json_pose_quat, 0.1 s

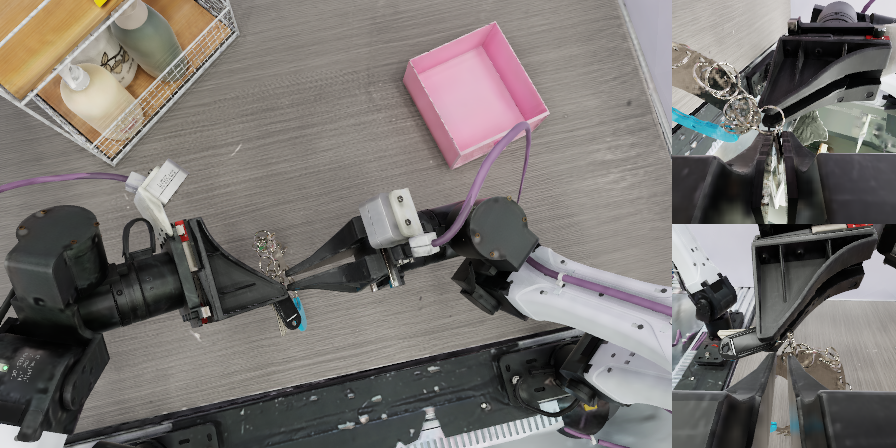R 191 37 231, -6 99 15, 100 7 -3, 12. L 186 68 242, 13 -91 -40, -4 -40 91, 7. Camera 141 5 764, 18 -4 -98, -22 -98 0
{"right": {"position": [0.191, 0.037, 0.231], "rotation": [0.560, -0.452, -0.469, -0.512], "gripper": 0.012}, "left": {"position": [0.186, 0.068, 0.242], "rotation": [0.546, 0.835, 0.019, 0.063], "gripper": 0.007}}

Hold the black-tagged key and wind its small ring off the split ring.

{"right": {"gripper": 0.013}, "left": {"position": [0.185, 0.068, 0.242], "rotation": [0.545, 0.836, 0.019, 0.063], "gripper": 0.000}}
